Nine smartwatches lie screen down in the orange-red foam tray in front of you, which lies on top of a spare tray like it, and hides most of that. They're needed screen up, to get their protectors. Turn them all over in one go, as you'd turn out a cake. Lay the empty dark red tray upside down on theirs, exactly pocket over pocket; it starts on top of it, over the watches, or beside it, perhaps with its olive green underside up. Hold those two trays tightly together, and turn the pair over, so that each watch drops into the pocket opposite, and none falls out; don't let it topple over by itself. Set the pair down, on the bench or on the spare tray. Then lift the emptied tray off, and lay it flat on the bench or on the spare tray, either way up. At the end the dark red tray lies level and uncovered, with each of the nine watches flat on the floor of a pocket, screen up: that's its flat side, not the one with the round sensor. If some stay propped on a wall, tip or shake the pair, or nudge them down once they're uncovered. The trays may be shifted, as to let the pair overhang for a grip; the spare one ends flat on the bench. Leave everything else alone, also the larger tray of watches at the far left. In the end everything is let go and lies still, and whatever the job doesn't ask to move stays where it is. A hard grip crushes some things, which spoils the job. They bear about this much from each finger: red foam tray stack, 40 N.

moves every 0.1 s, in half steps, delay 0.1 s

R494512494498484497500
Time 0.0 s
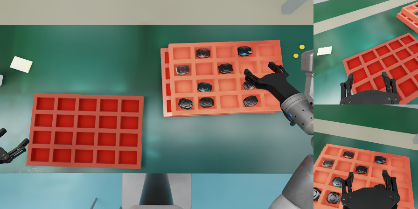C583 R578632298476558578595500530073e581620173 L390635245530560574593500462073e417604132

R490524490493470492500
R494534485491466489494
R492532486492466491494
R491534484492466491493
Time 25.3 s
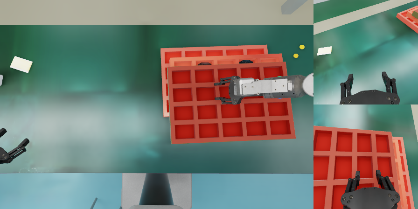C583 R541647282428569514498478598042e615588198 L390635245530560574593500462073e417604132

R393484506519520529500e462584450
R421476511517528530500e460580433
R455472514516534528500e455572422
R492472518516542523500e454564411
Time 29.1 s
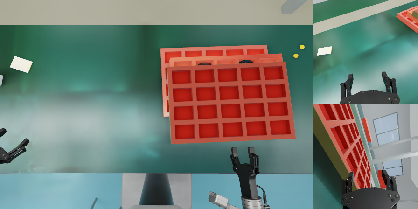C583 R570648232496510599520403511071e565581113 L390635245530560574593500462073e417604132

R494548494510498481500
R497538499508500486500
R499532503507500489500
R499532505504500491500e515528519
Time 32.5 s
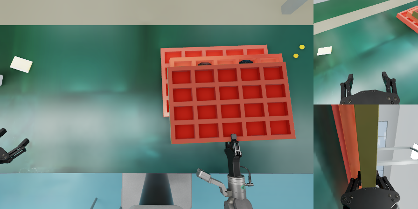C583 R569663245496500600500400500032e571599126 L390635245530560574593500462073e417604132

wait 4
R502462512499496510490
R508426526498492522490
R512414533501488530490
R515420538498486533490
R514424540498486533490
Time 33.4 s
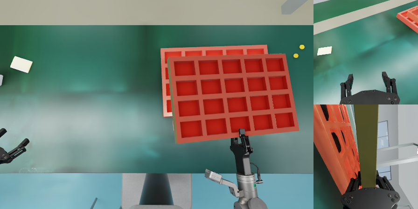C583 R571648251489501599522402503031e576595124 L390635245530560574593500462073e417604132

R512422541498488533490
R513428539495488532490
R513428539495486532490
R512432537494486533490
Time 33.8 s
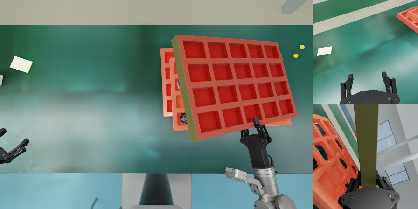C583 R574634260481501598546412510031e585592126 L390635245530560574593500462073e417604132

R510432538494488533490
R509436536494488533490
R510438534494488533490
R510444534493490532490
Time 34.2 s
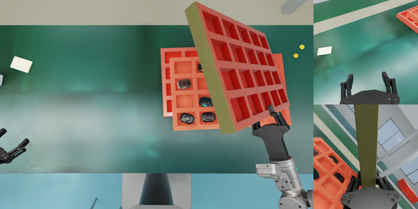C583 R577621267473501596567429519031e594588130 L390635245530560574593500462073e417604132

R507446533491490533490
R508452530489490534490
R507454528491492533490
R508462526490494531490
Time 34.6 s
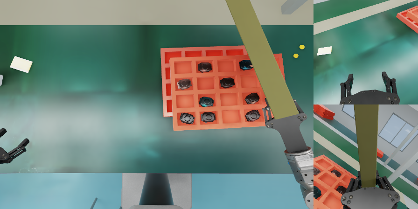C583 R579612273467501595582451529031e602585135 L390635245530560574593500462073e417604132

R508464526488492532490
R507470524489494534490
R507474521488496532490
R505482518487496533490
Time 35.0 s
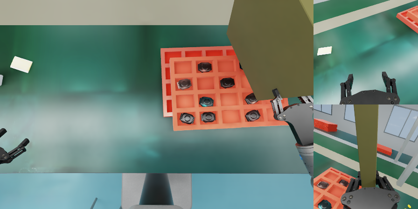C583 R580607278463501593590477536031e607583139 L390635245530560574593500462073e417604132

R504484516488498532490
R505490513487500533490
R503492510488500535490
R502496508488500535490
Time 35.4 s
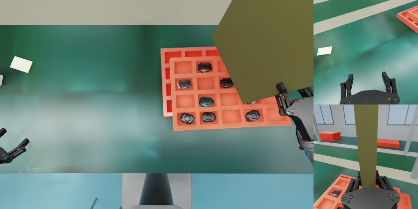C583 R580605280463501593593505537031e608584141 L390635245530560574593500462073e417604132

R501502506487502533490
R499506503487504533490
R496508498488504535490
R495514496488504535490
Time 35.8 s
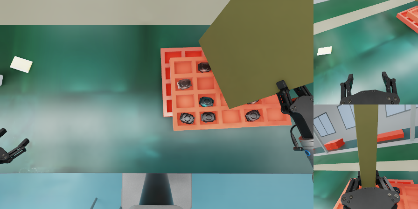C583 R580606281464502593589532533031e607586141 L390635245530560574593500462073e417604132

R494520494486506536490
R493526492486506536490
R492528491488508535490
R494534490488510535490
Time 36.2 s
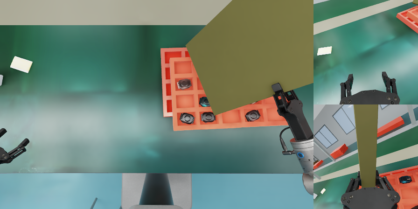C583 R579612279468504595578557524031e603589139 L390635245530560574593500462073e417604132

R492536486488510535490
R491540484490510535490
R490544483490510535490
R492550482489512536490
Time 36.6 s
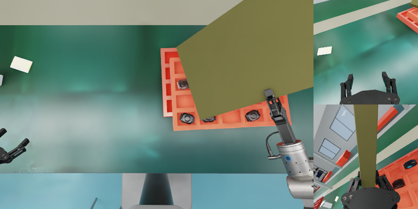C583 R577622276475505597560579511031e596593135 L390635245530560574593500462073e417604132

R491550480489514534490
R490554478489514534490
R490554478490514535490
R489556476490514535490
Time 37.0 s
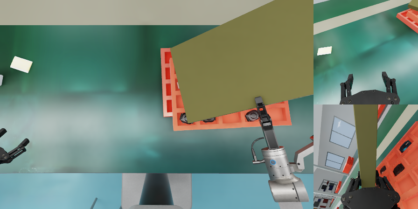C583 R575632272482508598542591500031e589596132 L390635245530560574593500462073e417604132

R487556477493514536490
R488552479494514533490
R490546483494512526490
R491534484496510521490
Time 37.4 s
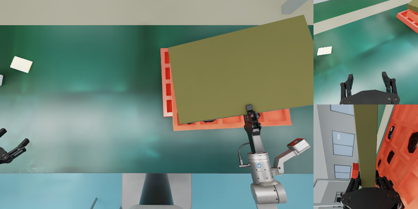C583 R573643267490510599519598492031e581599130 L390635245530560574593500462073e417604132

R495518491498506513490
R496514493499504510490
R496516493500506512490
R496518493499506510490
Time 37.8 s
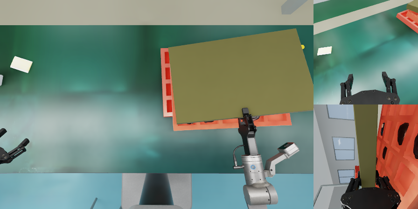C583 R572647265493512599510599489031e577600129 L390635245530560574593500462073e417604132

R497512495500504509490
R498510497499504507490
R498510497499504507490
R497510495499504507490
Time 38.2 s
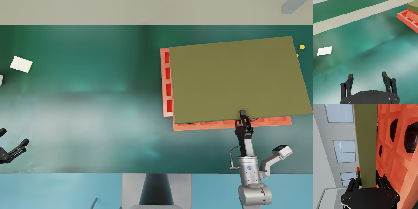C583 R572650264495513599504599488031e574601128 L390635245530560574593500462073e417604132

R497510495499504507490
R496506498
hold
hold
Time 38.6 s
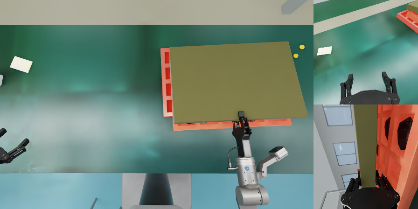C583 R571651263496513599501599487031e573602128 L390635245530560574593500462073e417604132

R501496502
hold
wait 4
R502504487
R503506477503500501490
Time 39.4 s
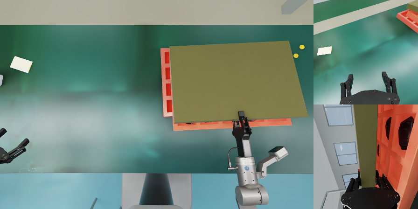C583 R571651263496512599501599488031e573601128 L390635245530560574593500462073e417604132

R504510475
R504512479
R504508482
R502508483
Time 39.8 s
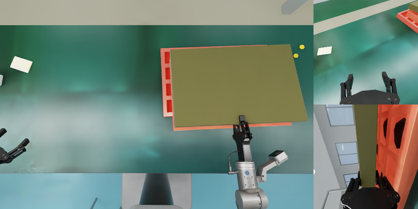C583 R572652259496511599500599489031e572600127 L390635245530560574593500462073e417604132

R502508483
R501508486
R501510490
R501512495
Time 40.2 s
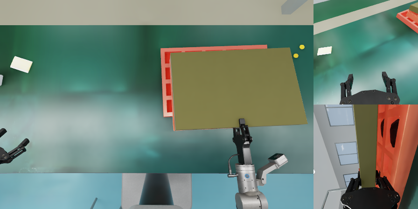C583 R572653257496511599500599489031e572599126 L390635245530560574593500462073e417604132

R500512496
R499504498
hold
hold
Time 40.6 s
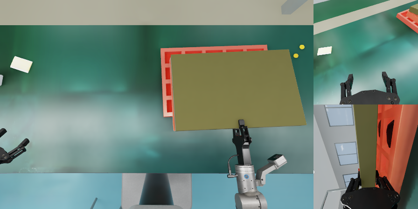C583 R572655256496511599500599489031e572599126 L390635245530560574593500462073e417604132

hold
R498500501501500502518
R498500501501500502518
R500502500500500500515
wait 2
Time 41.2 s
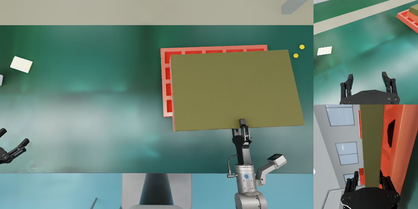C583 R572654257496511599500599489048e572599126 L390635245530560574593500462073e417604132

hold
hold
R499508503484500500500
R499514507467500498500
R500508509464500497500
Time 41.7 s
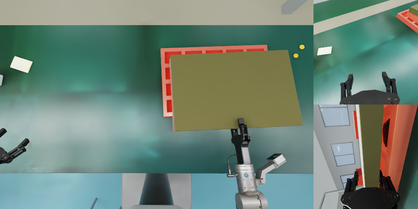C583 R572657257496524597500597476048e572598125 L390635245530560574593500462073e417604132

R501506511464500497500
R502500496478500498500
R504492482493500499500
R505504468
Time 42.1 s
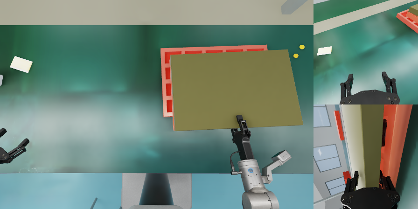C583 R572658256496540592501592460048e573595123 L390635245530560574593500462073e417604132

R503502464
R503504457
R503508452
R502508467
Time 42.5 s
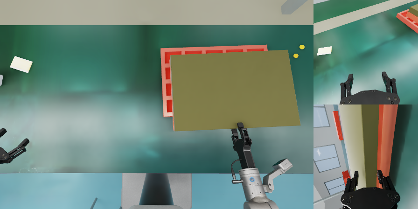C583 R572658249496540592501592460048e572591120 L390635245530560574593500462073e417604132

R502518476512500500508
R503522480523500501508
R502530478517500502505
R499524489521500500510
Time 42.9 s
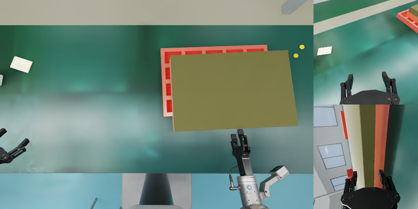C583 R573661245496528596501596472055e570592120 L390635245530560574593500462073e417604132

R498520497523500501509
R499522498522502502506
R500514500512500500500
R500514500510500501509e507518517
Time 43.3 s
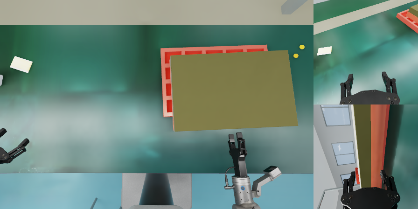C583 R572664244496514599501599486064e569598124 L390635245530560574593500462073e417604132

R500510500517500502509e508526523
R499518498519500501506
R500516500516500500500
R501512502507500501500
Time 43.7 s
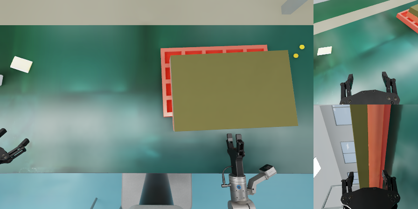C583 R572666244496500600500600500072e569602128 L390635245530560574593500462073e417604132

R500506500
hold
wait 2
R499502523
R497500548
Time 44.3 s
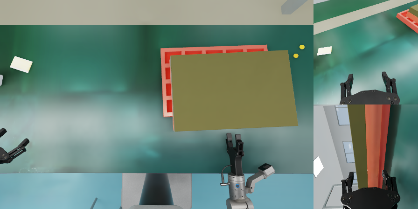C583 R572667246496501600500600499072e569604130 L390635245530560574593500462073e417604132

R498496538
R498494533
R499500535
R498496538
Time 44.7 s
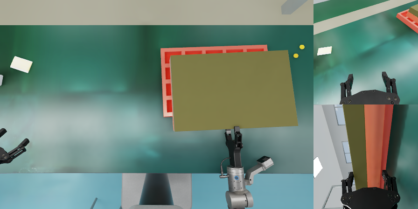C583 R571667253495500600500600500072e569607133 L390635245530560574593500462073e417604132

R501498522
R501500518
R501502518
R502498520
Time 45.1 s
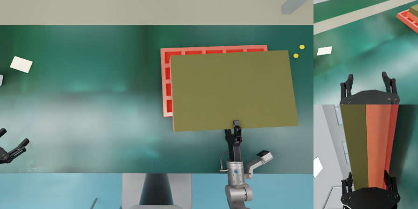C583 R571666258495500600499600500072e569609135 L390635245530560574593500462073e417604132

R503500517
R502500515
R501500513
R501500513
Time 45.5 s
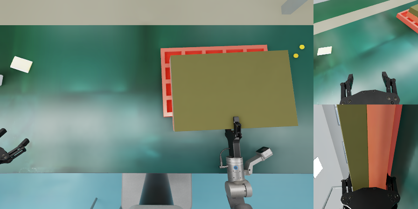C583 R571666261495500600499600500072e569611137 L390635245530560574593500462073e417604132

R501500513
R502498508500502500460
R502498503500502500460
R501496502502500499460e508500502
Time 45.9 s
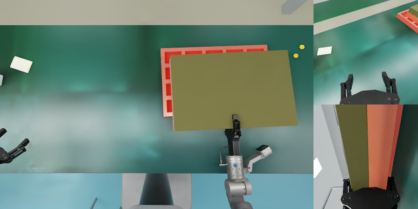C583 R571667262496501600500600499060e569611138 L390635245530560574593500462073e417604132

R501496502502500499460e511500503
R502496503502500499460
R502496503502500499460
R501496502
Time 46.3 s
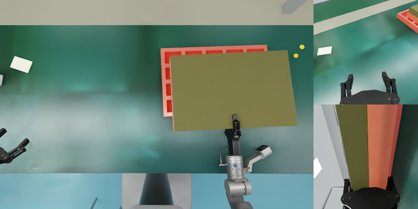C583 R571667262496500600500600500060e570611138 L390635245530560574593500462073e417604132

R501496502
R501496502
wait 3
R501458513501496490490
R501418527503494480490
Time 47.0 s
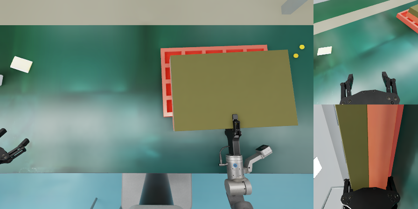C583 R571665263495501600503600499060e572610138 L390635245530560574593500462073e417604132

R504400535506490469490
R503408537505488465490
R505414536505488465490
R504414535507488464490
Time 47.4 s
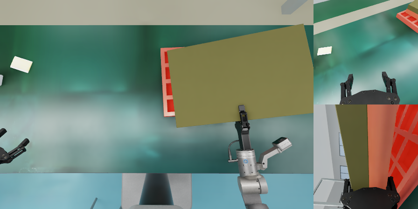C583 R572647271487501599526596503060e579606136 L390635245530560574593500462073e417604132

R504414532507488464490
R505414529507490464490e532484503
R507414528509490463490e530486504
R506416527510490465490
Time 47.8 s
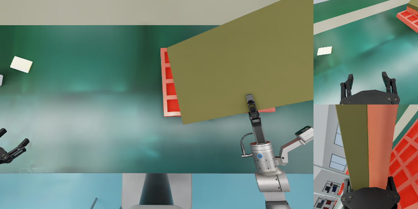C583 R572630277479501598550586510060e587602137 L390635245530560574593500462073e417604132

R507418524510492465490
R505420520511492464490
R506426519510492462490
R505432518510494462490
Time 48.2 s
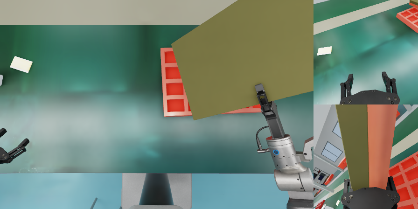C583 R573615282473500596570568520060e594599139 L390635245530560574593500462073e417604132

R506440515511496464490
R505448513512496465490
R509458511513496463490
R510462510513498463490
